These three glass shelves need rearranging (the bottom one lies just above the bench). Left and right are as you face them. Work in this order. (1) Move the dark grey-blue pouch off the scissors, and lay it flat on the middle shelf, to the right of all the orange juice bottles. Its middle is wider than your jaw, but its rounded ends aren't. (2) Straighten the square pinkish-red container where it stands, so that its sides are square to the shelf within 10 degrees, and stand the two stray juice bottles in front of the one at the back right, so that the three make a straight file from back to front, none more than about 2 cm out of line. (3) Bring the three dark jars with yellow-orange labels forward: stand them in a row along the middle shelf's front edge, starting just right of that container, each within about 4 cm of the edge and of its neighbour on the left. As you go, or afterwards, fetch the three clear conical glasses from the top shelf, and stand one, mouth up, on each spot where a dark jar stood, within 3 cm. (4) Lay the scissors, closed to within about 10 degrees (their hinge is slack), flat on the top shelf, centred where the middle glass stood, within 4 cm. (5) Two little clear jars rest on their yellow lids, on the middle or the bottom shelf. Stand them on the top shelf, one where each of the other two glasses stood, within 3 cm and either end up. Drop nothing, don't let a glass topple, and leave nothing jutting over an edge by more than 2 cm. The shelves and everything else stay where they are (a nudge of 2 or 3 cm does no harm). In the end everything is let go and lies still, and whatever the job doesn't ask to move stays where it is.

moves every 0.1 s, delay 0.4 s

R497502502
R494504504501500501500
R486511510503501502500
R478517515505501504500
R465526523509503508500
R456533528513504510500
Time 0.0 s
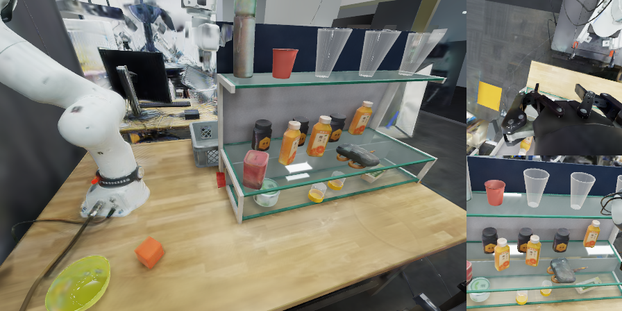C533 R678534342520597488414512451089e657443233

R447539534517505514500
R442544536521505516500
R441545536522506518500
R443544535522506518500
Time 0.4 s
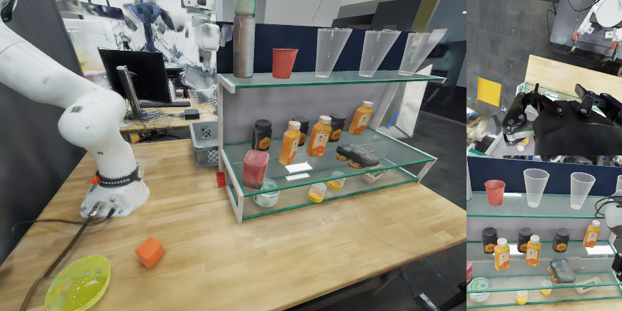C533 R673538346517598493414511451089e657443235

R449541532519506516500
R454539530516505514500
R465534525512503510500
R474531522509501507500
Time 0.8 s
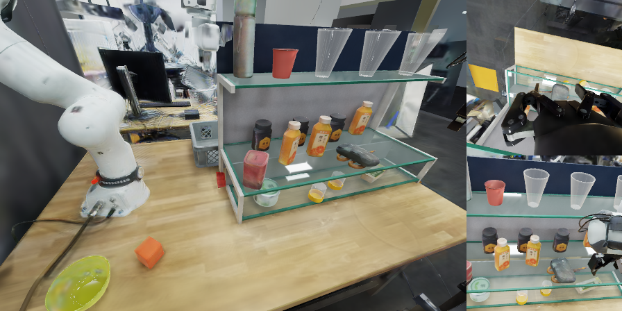C533 R656550358502599513411508455089e657442238

R486523516506501504500
R494517511504500502500
R500509507
R502503505
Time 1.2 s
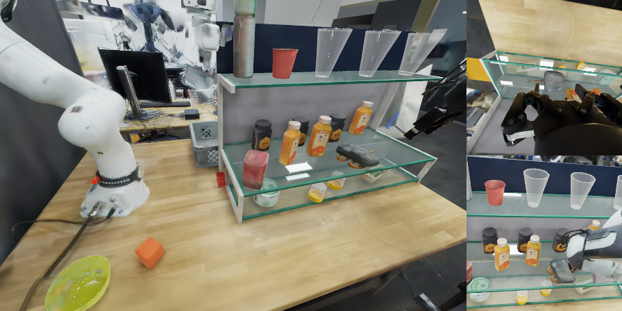C533 R639563368487593533408501462089e654443249

R502499504
R502498504
R501498504
R501498503
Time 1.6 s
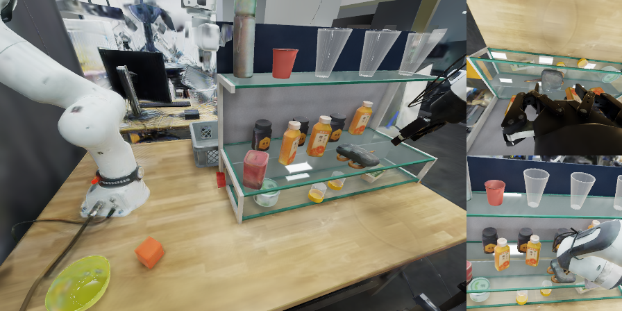C533 R636569371485592536407500462089e652443255

R500499503
hold
hold
hold
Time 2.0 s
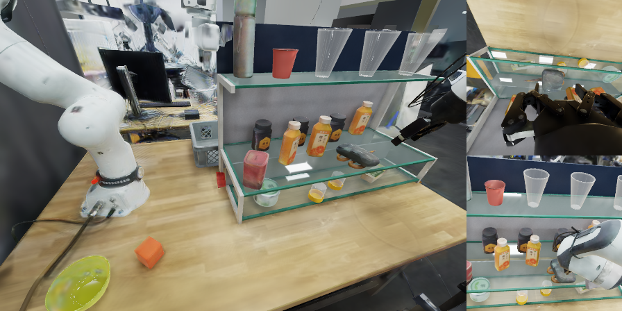C533 R636569371485592537407500462089e651443256

hold
hold
hold
hold
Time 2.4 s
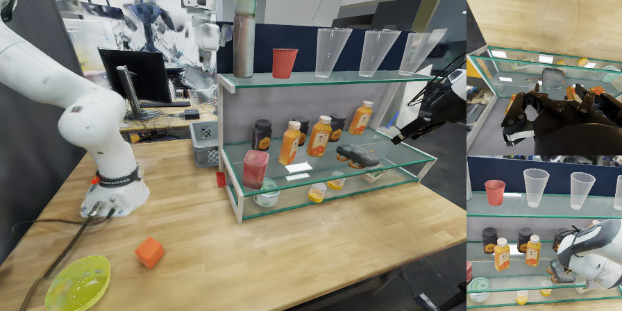C533 R636569372484591537408500462089e651443256

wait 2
R501507499499500500500
R502514498497499499500
R503527498494497498500
R503538498491496497500
R503554499486494495500
R503566501482493494500
R501566507479492493500
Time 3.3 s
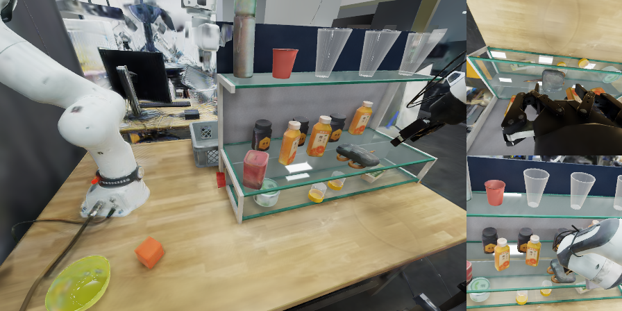C533 R637571371485592536408500461089e650444258

R500563513478492492500
R496546520482493493500
R494531525486494494500
R494517523491497496500
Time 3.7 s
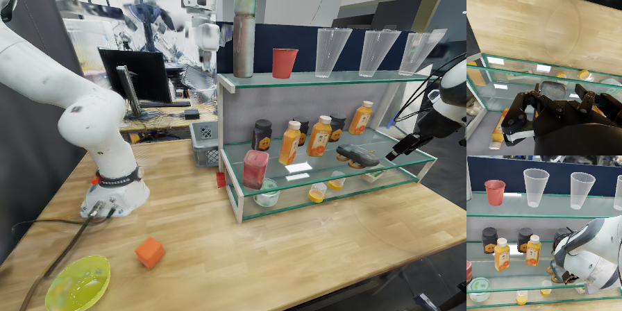C533 R637585369487596523410498456089e645447269

R494508519494499497500
R497503510495500498500
R500501503496501498500
R502500499497501498500
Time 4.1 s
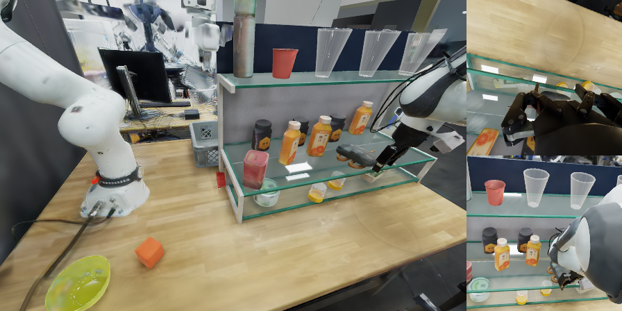C533 R635599374491599507414495450089e636455284

R503500496497502498500
R503500495497502498500
R503500495497502498500
R503499496497501499500
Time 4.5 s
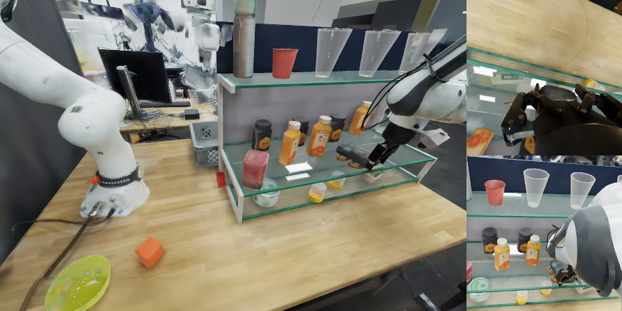C533 R633600379491600504415495448089e634459288

R502499498
R502499499
hold
hold
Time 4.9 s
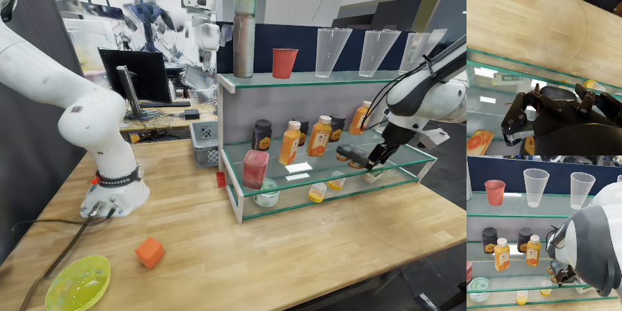C533 R634600378493600503414495449089e634459288

hold
hold
hold
hold
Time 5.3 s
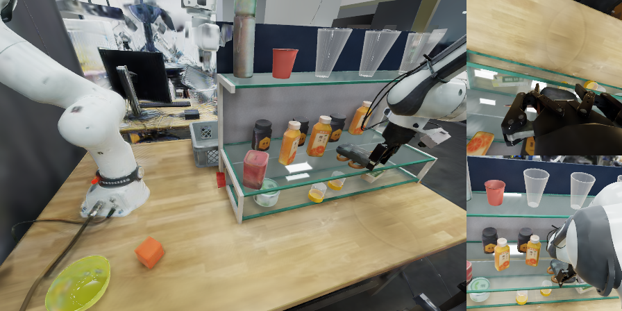C533 R634600378493600501414495449089e634459288

hold
hold
hold
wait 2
R498500503
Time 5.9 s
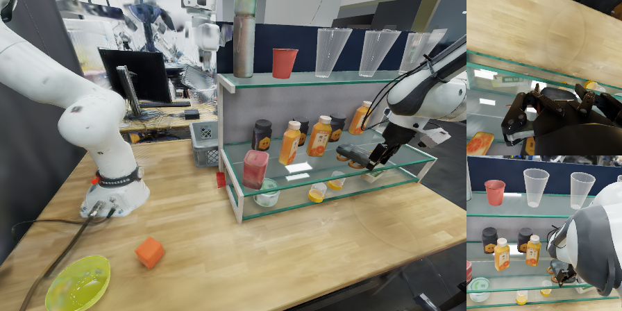C533 R634600378493600501414494449089e634459288

R496500507
R494501510
R494503512
R496504510
R498505507
R499506504
R500505503
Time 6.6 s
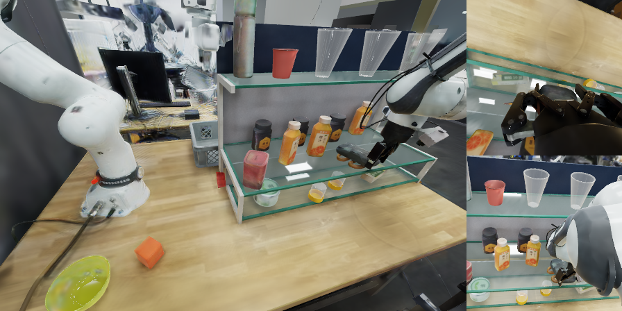C533 R633599379492600501414494449089e634459288

R500504502
R500504502
R500502501
hold
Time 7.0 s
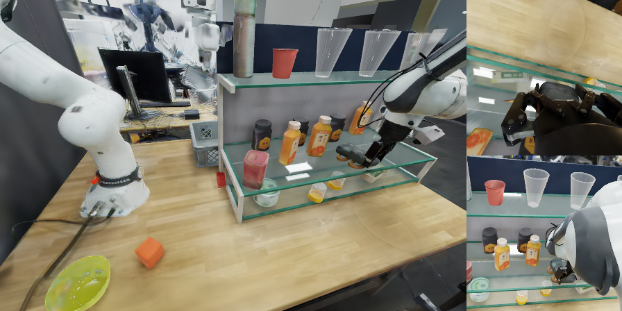C533 R632599381492600501414494449089e634460289

hold
hold
hold
R500500500501500500481
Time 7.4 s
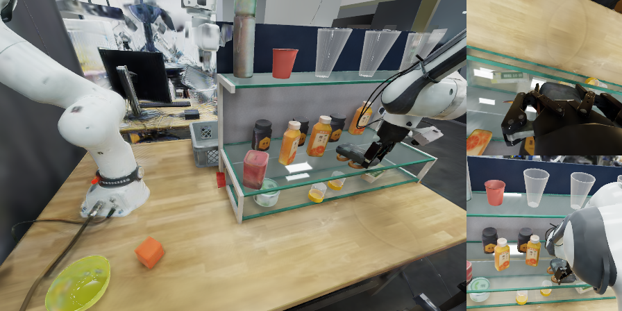C533 R632601381493600501414494449089e634461290

R500500500501500500481
R500500499501500500484
R500501498500500500488
R500501498500500500488
R500501498500500500488
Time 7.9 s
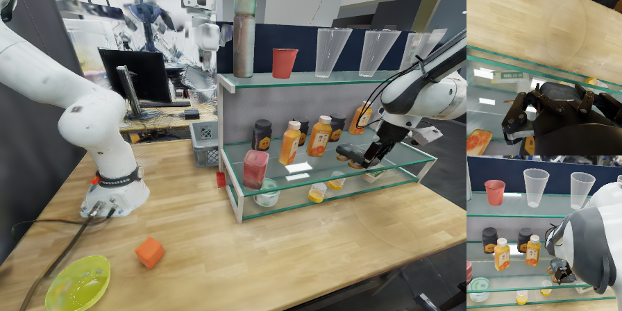C533 R632600382493600501414494449085e633461290

R500501498
R500501498
R500501498
R500501498
R500501498
R500501498
R500501498
R500501498
R499501498
R499501498
R500501498
R500501498
R499501498
R500501498
R500501498
R499501498
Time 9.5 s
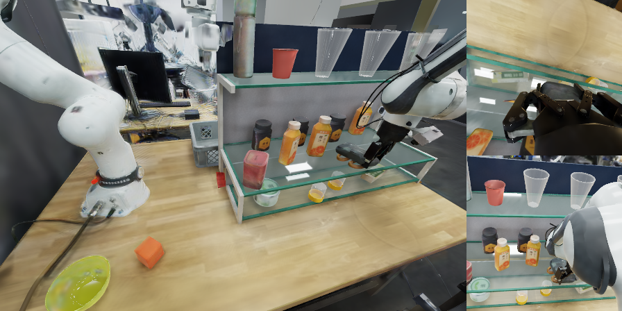C533 R632600382493600502414495449082e634461290

hold
R499496498
R499492499
R502481500
R505470502
R519465508500501500490
R533461515501502499490
R555465522501503499490
R571471528501503499490
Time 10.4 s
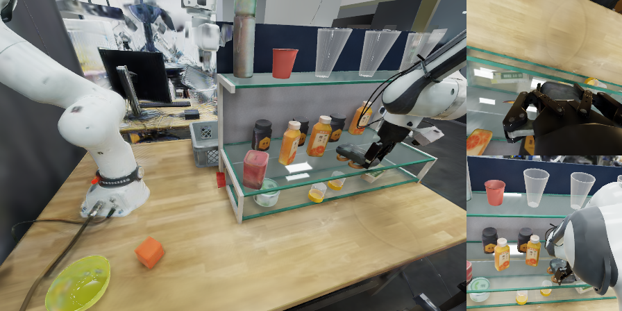C533 R632600381492600501414494449082e634460289

R585478534501503499490
R593483539501503499490
R596489543501503499490
R595494545501502499490
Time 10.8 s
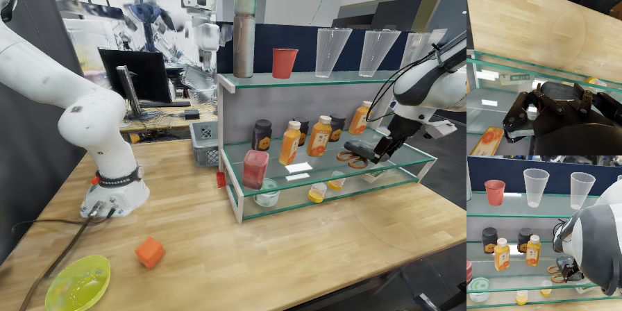C533 R641594382492600501412494453082e637458288

R591499546501502499490
R588502547501502500490
R576507545
R566511542501500500490
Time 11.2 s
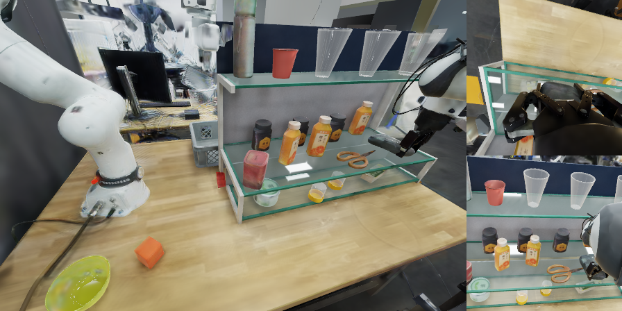C533 R668591387493600502409494458082e645460292

R545517536
R527522531
R513519526
R507514523
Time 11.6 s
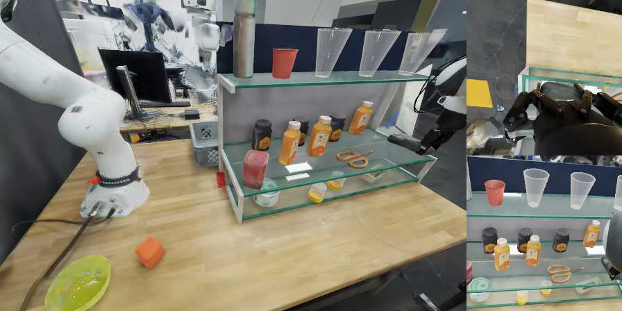C533 R693594394493600502408494462082e653468301

R506504521
R506499519
R506499517
R506499517
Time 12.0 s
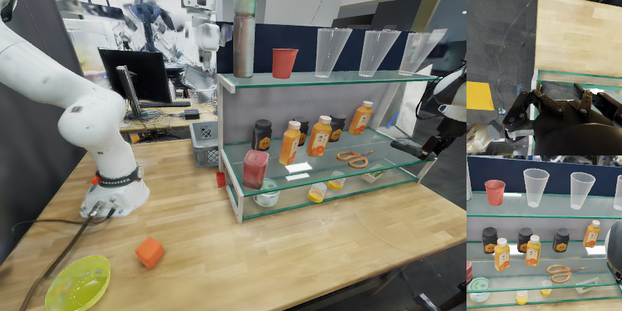C533 R701602397493600501407494463082e657475307

R506499517
R506499515
R505499511
R503499508
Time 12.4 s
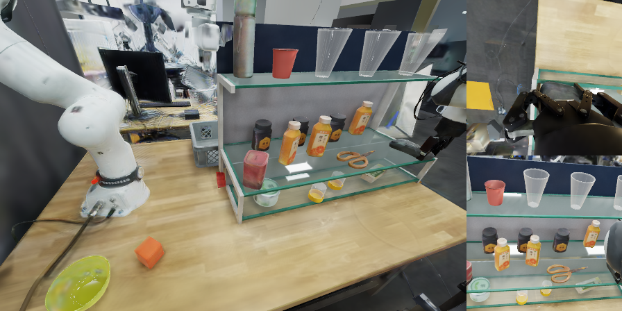C533 R701603398493600501407494463082e657477308

R502499505
R501499503
hold
hold
